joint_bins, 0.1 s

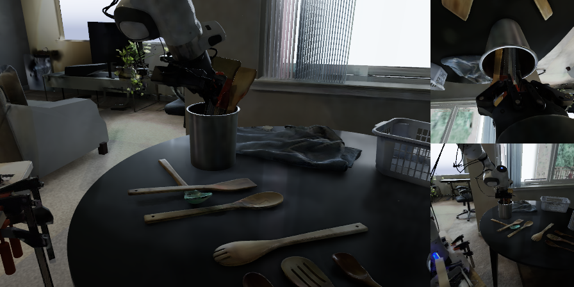R joints -20 18 30 -124 51 163 -84, 648 126 177, 41 41 -81, -71 71 0, 18. Camera 417 -732 373, 26 90 -34, 96 -27 0

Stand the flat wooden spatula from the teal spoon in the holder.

128 128 128 128 127 128 129 10
